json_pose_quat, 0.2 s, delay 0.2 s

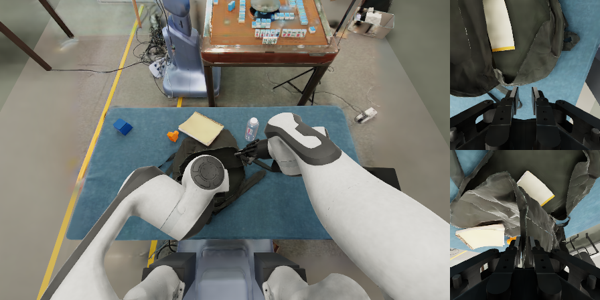R 499 -71 203, 13 73 -67, -85 43 30, 10. L 353 109 242, 10 28 -96, -99 -7 -12, 19. Camera 225 -18 890, 39 1 -92, 0 -100 -1
{"right": {"position": [0.499, -0.071, 0.203], "rotation": [0.250, -0.427, 0.809, 0.319], "gripper": 0.010}, "left": {"position": [0.353, 0.109, 0.242], "rotation": [0.136, -0.730, 0.667, 0.057], "gripper": 0.019}}

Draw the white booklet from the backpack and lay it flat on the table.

{"right": {"gripper": 0.000}, "left": {"position": [0.373, 0.058, 0.207], "rotation": [0.179, -0.741, 0.644, 0.064]}}
